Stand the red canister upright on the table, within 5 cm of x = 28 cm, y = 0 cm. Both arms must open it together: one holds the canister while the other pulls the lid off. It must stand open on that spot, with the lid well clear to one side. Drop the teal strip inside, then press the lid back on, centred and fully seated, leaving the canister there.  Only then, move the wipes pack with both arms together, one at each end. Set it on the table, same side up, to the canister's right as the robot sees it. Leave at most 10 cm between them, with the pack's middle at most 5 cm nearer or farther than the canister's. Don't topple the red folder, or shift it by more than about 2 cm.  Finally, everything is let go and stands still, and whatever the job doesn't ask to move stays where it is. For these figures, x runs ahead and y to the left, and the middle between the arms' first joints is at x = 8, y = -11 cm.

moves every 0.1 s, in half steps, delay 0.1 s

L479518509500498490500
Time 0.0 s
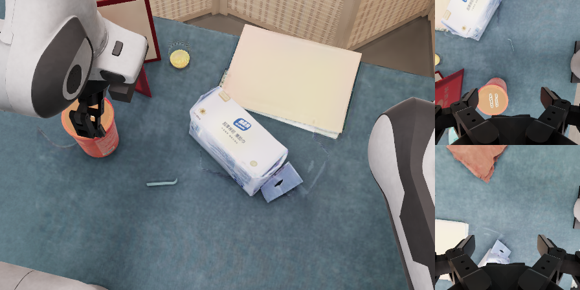C567 R576678314500600502480502402085e551594197 L455677339502600500478500402085e428594224

L457536520497494478500
L448544524498494474500
L454542524499496476500
L462536523499496476500
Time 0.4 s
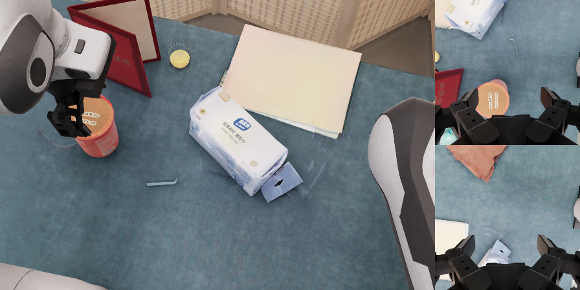C567 R576678314500600502480502402085e551594197 L446684343517599499482502402085e427593228

L457538520497494476500
L452540523499494476500
L457538526499494476500
L456536524499496476500
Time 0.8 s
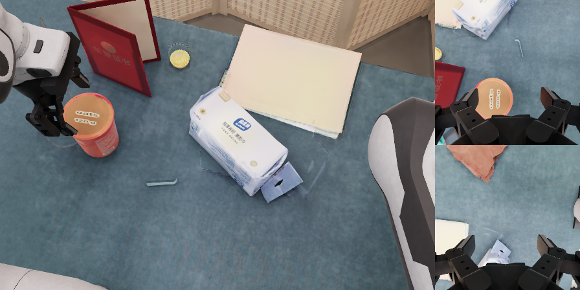C567 R576678314500600502480502402085e551594197 L437692346534594499488503401085e424590236

L456538524497496476500
L459536527499494476500
L457536526499496478500
L456540524499496476500
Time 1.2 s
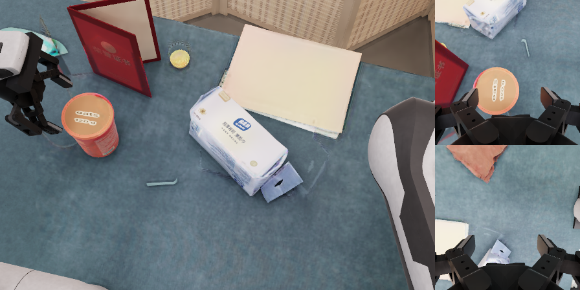C567 R576678314500600502480502402085e551594197 L427701351549587500492504400085e423587250

L460542523498494472500
L464538520499494476500
L469544519499496478500
L478548519499496476500
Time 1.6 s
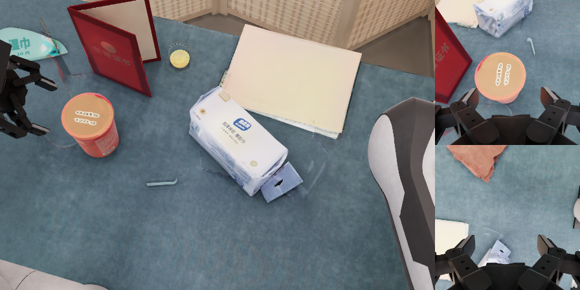C567 R576678314500600502480502402085e551594197 L420708354563577501497503400085e424588270

L473552516497496478500
L480558513498496480500
L490554512500496480500
L489562505500494480500
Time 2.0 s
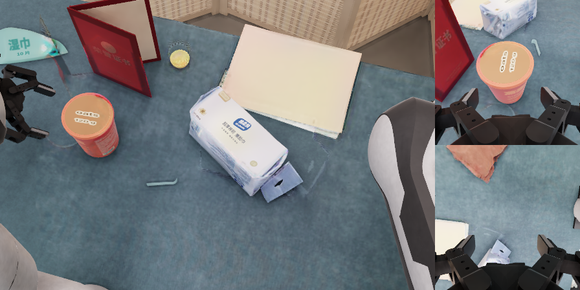C567 R576678314500600502480502402085e551594197 L416720356575567502501502400085e428593292

L491544506499498488500
L498530511502498489500
L500524508502498489500
L498536498500498490500
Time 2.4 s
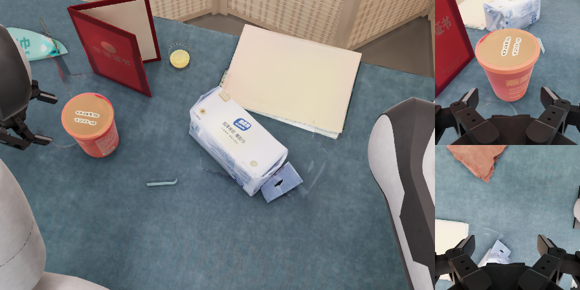C567 R576678314500600502480502402085e551594197 L415728356580560504504501400085e428600305

L498532500498498492500
L502516508501498494500
L499514504501498494500
L496518501
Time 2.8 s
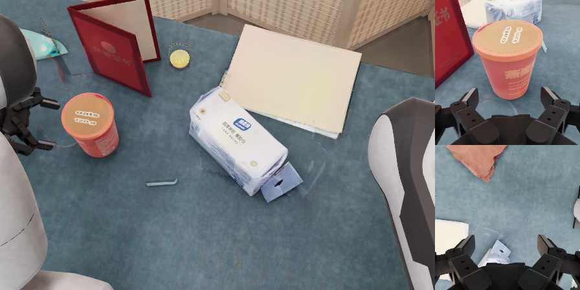C567 R576678314500600502480502402085e551594197 L415733356583556504505500400085e426605311

L500516502499500496500
L501514504501500494500
L498514502501498494500
L497510503
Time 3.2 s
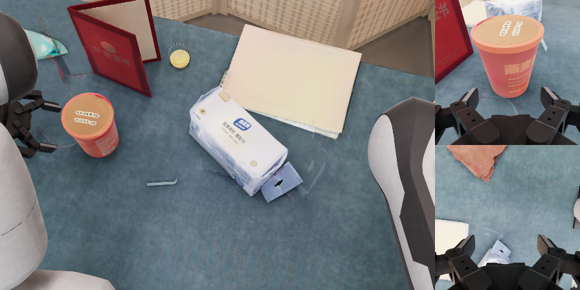C567 R576678314500600502480502402085e551594197 L415736356585553505506500400085e425608314

L501502504
L503498503
hold
hold
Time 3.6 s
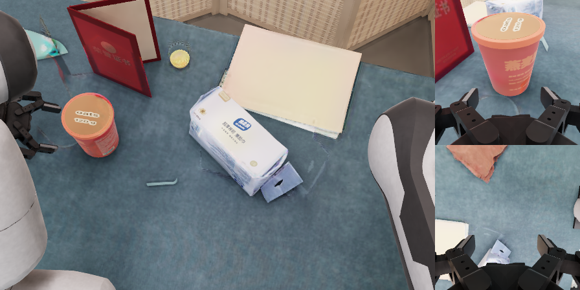C567 R576678314500600502480502402085e551594197 L415736356585553505506500400085e425609316

hold
L515520501
L531542501
L541552499
L537540500
L521520502
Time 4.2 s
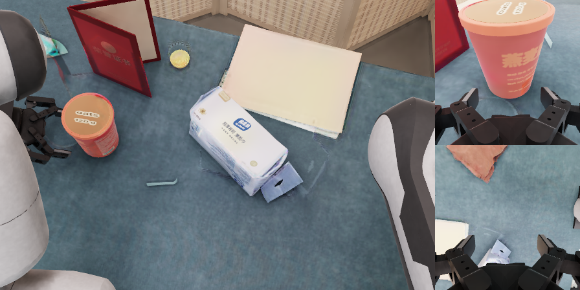C567 R576678314500600502480502402085e551594197 L422745356585553505506500400085e426612318

L519510502
L520510500
L523508501
L513504501
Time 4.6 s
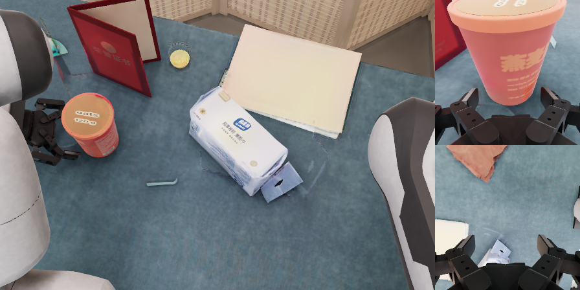C567 R576678314500600502480502402085e551594197 L426747356585553505506500400085e427612319

L508502500
L510500500
L516502500
L516502500
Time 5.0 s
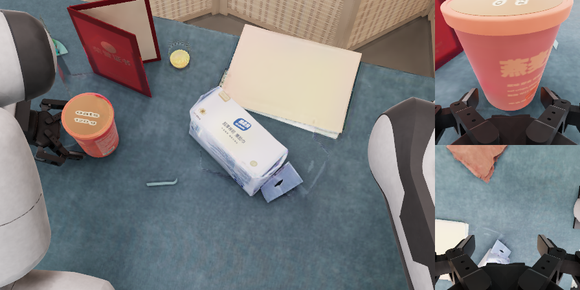C567 R576678314500600502480502402085e551594197 L428747357585553505506500400085e428612319

L515502501
L508500500
hold
hold
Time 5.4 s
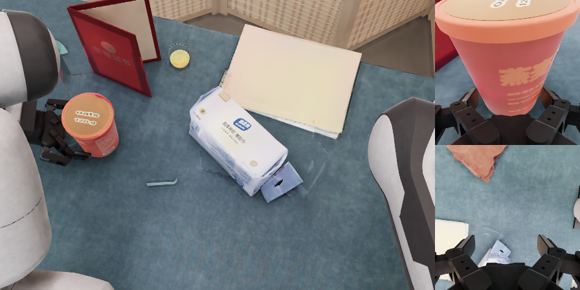C567 R576678314500600502480502402085e551594197 L430747357585553505506500400085e429612319

hold
L500500500500500500475
L500500500500500500475
L500500500500500500478
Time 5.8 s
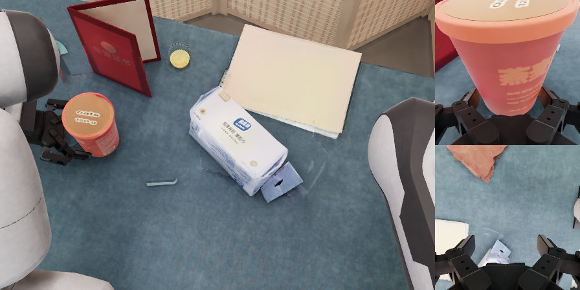C567 R576678314500600502480502402085e551594197 L430747357585553505506500400082e429611319

L500500500500500500478
L500500500500500500478
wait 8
R481506498492508510460 L503470497
R460514496482516520460 L508442492500502500490
R467510501485512518460 L507446492
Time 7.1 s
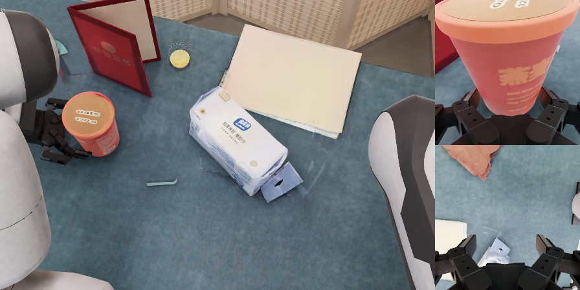C567 R572679313493600496474494404073e552593199 L431742357585553505505500400082e429609316

R472508504487510515460 L517460476500504500490
R466508495485514518462 L532476460498508500490
R469510497485512516470 L537472463500506500490
R475510506487512515479 L535478466500504502490
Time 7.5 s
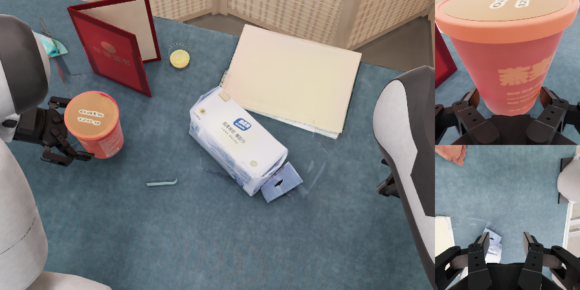C567 R566682313481597488467482407038e554590206 L437735351585553502502500400082e431602308

R471508498485512518488 L537496455500506500490
R467510497485512518500 L551504444500510500490
R466510501485512516500 L553500451500508500490
R465510500485514518500 L549498454500506500490
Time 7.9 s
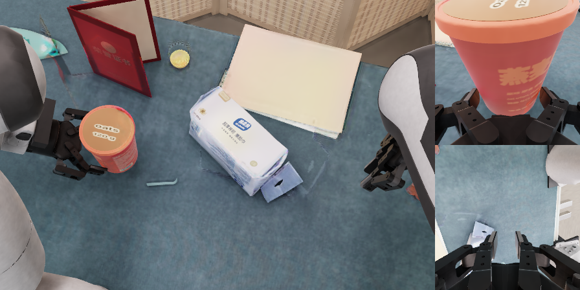C567 R559684312469593480462469413026e556588213 L446735341585553497497500400082e432597301

R467510499485514518500 L549498452500506500490
R469510499485514518500 L550500450502506500490
R465510498483512518500 L551498452502506500490
R467508499485512518500 L551498452500506500490
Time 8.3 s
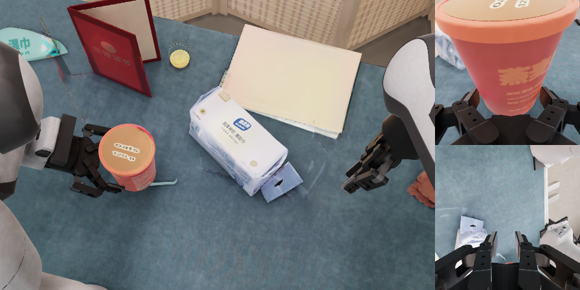C567 R552686311455585474458454421026e558587219 L456735331585553493492500400082e434594295

R467510501485514518500 L551500454500508500490
R467510501485514518500 L551498454500508500490
R467510499485512518500 L551500452502506500490
R467512499485514518500 L551498452502506500490
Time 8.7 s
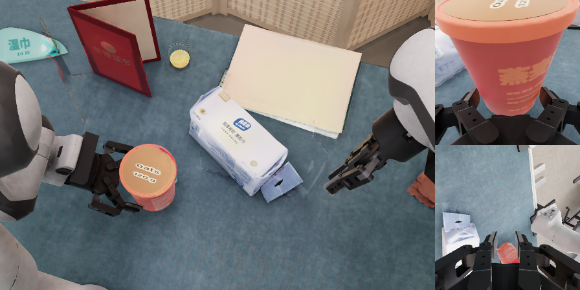C567 R546688311442576471458441431026e559586225 L467735321584553488486500401082e435591289

R465510500485514518500 L553498451500506500490
R467510499485514518500 L551500454500508502490
R463512500484514520500 L550510456502506500490
R459512501480516523500 L550520456502506500490
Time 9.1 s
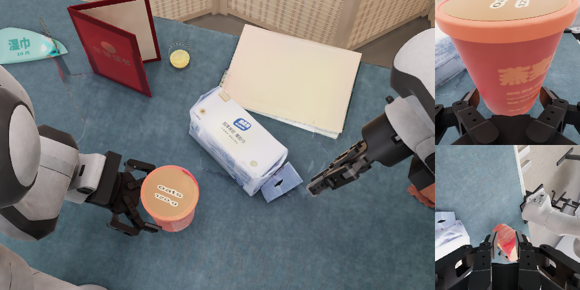C567 R539690311430565470459429442026e560585231 L477736311583553484481500402082e437590286

R469512499485512516500 L534522470
R467512499485514518500 L521534483
R459510499482518522500 L513544493
R450518497477520528500 L509544494
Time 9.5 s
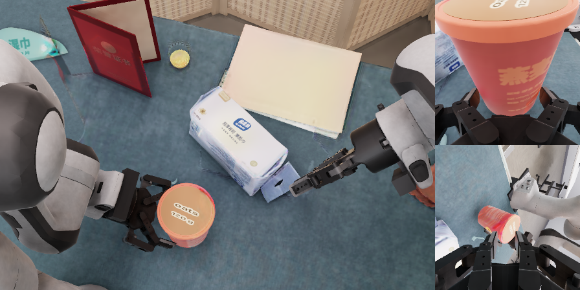C567 R531691310418549471465417457026e562586238 L482742305583554483480500402082e442592291

R453522500479520525500 L509532502
R453518502479520525500 L502512510
R459518499479520525500 L501508504
R461526498479520527500 L500504500
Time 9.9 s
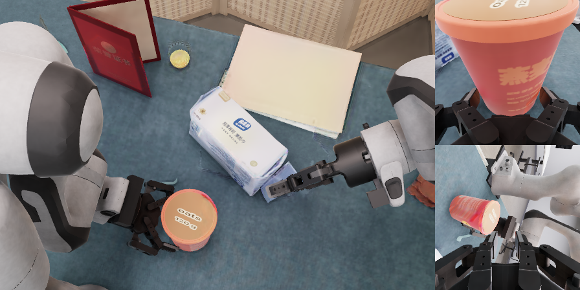C567 R521696310407529477476406476026e563587248 L483747305583554483480500402082e447596299

R463530498479520527500
R464544494482516520500
R466558493487512515500
R466560495490510512500
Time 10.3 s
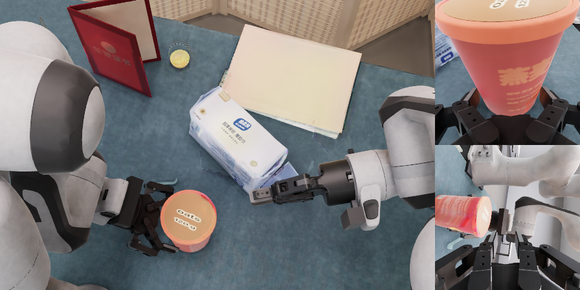C567 R514704309402512486490401491026e564591261 L483747305583553483480500402082e447597299

R475544497494508510500
R485536497495506507500
R490530500495504505500
R489534498495504505500
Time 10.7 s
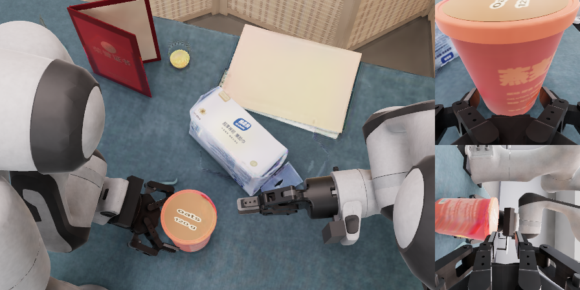C567 R510712308401506491495400496026e565597273 L483747305583553483480500402082e447597299

R489530498497504505500
R492520500497504505500
R494516499
R496516499499502504500
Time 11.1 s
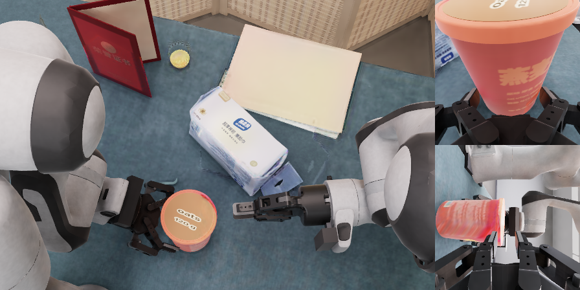C567 R509717307400503493497400498026e565601279 L483747305583553483480500402082e447597300

R496514499499502504500
R496514499497504505500
R496514501
R498510500
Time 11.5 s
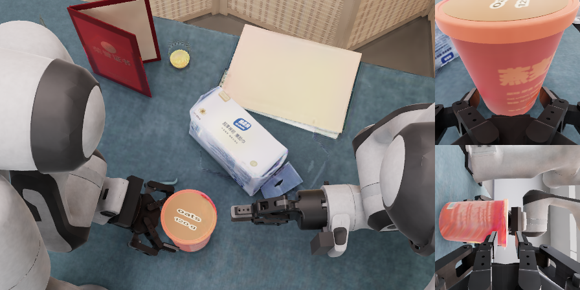C567 R508720306400500494500400500026e566603283 L483747305583553483480500402082e447597300

R498504502
hold
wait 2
R487500499500500498500
R479498497499500494500
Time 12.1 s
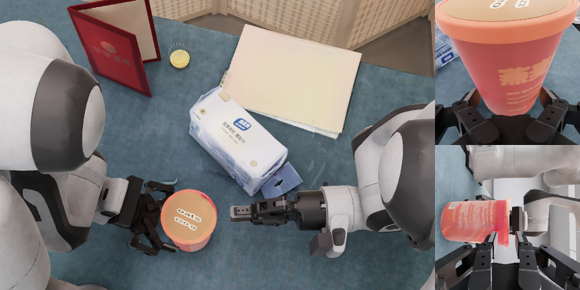C567 R507721307400500494500400500026e565604283 L483747305583553483480500402082e447597300

R479498497501500494500
R483496498501500494500
R487500499
R485502497499500496500
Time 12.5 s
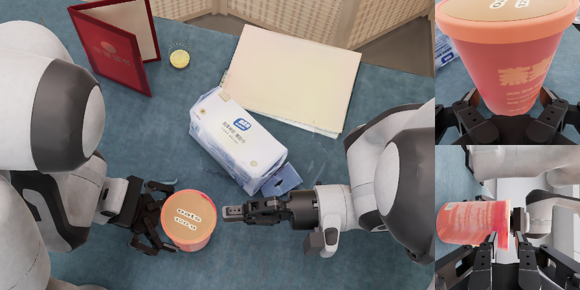C567 R504720306400504494496400500026e564602281 L483747305583553483480500402082e447597300

R487500497
R489500498
R487500499
R489502498
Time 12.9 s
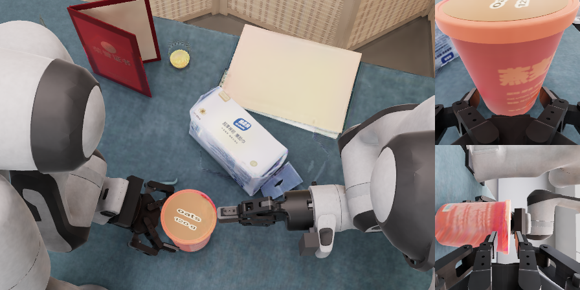C567 R501720306400505494495400500026e563601280 L483747305583553483480500402082e447597300

R494502499
hold
hold
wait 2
R500500500500502500474
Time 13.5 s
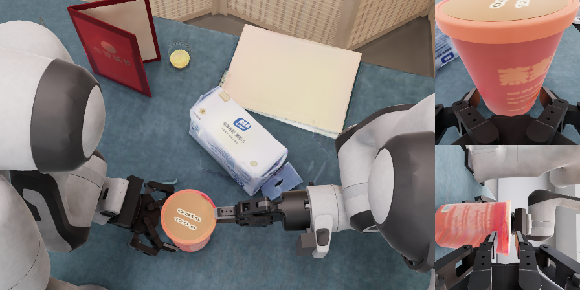C567 R501720306400505494495400500026e562601280 L483747305583553483480500402082e447597300

R500500500500500500474
R500500498500500500477
R500500498500500500486
R500502498500500498491
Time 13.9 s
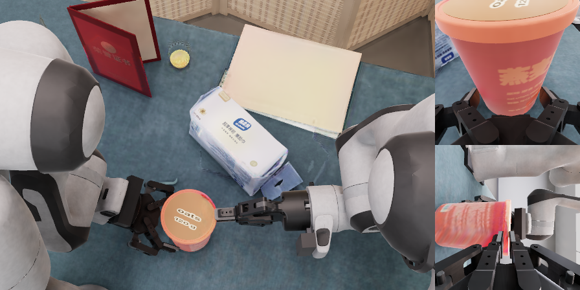C567 R501720306400505495495400500009e562601280 L483747305583553483480500402082e447597300

R500502498500500498491
R500502498500500498491
hold
hold
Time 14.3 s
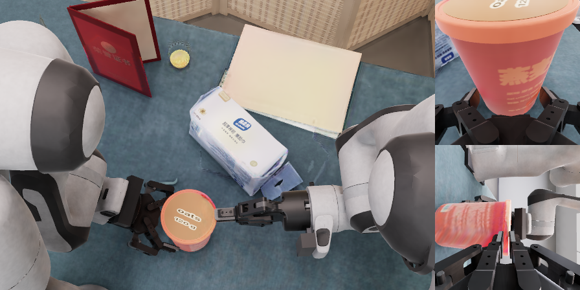C567 R501720306400506495494400500009e562600279 L483747305583553483480500402082e447597300

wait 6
R500494498
R500486498
R500474498
R500464500
R500454500
R500450502
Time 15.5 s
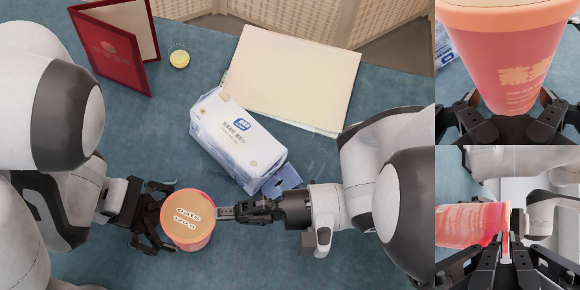C567 R500715306400507494493400500009e561597274 L483747305583553483480501402082e447597300

R503466503
R503482503
R502496502
R503494503
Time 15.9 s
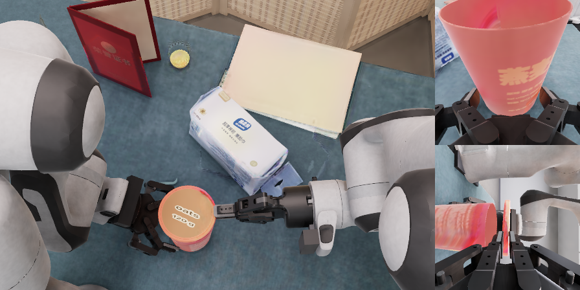C567 R500712305400507494493400501009e561594270 L483747305583553483480501402082e447597300

R503492505
R503492505
R501494504
hold
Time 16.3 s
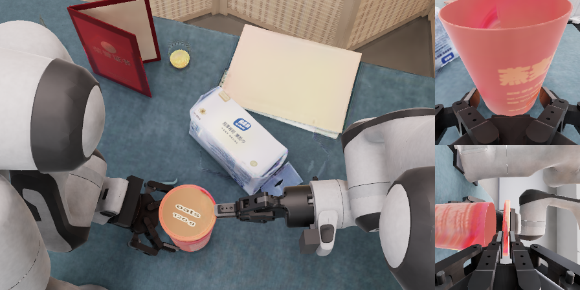C567 R501711306400506495494400500009e561595270 L483747305583553483480501402082e447597300

hold
hold
hold
R520476500 L500502500498500500514
R539454500
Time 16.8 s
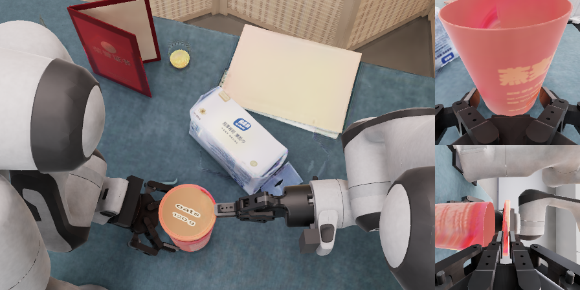C567 R501711306400505494495400500009e562594267 L483747305583553483480500402082e447597300

R551440501
R559464497 L503498497
R565492496 L505494493
R575504498 L503496495
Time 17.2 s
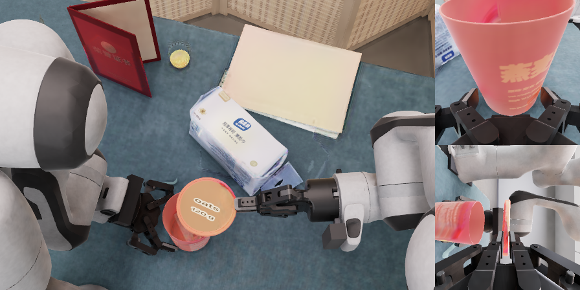C567 R513703306400506495494400500009e565591260 L483748306583553483479500402085e447597300

R551500499
R547498498 L482490504501498504500
R553500497 L465484508501498506500
R578498501 L451476511502496508500
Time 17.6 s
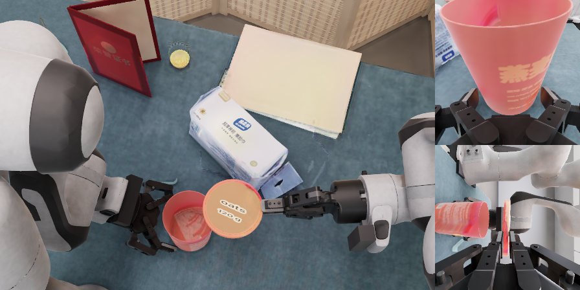C567 R524703306400506494494400500009e569592262 L480746307582555484480500402085e445596298

R555498500 L468484505
R545500498 L478488511500496508500
R549502497 L482488522499496515500
R576500500 L477480534502494518500
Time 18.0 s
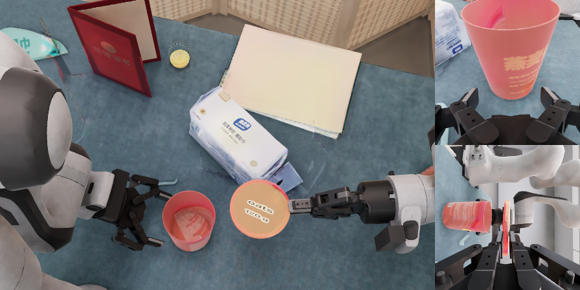C567 R536703306400506494494400500009e573593263 L474744310578561487484499401085e440592290

R557498500 L485482518500496510500
R547498498 L492490518499494513460
R551500499 L495490532500492518460
R576500500 L497482550503490524460
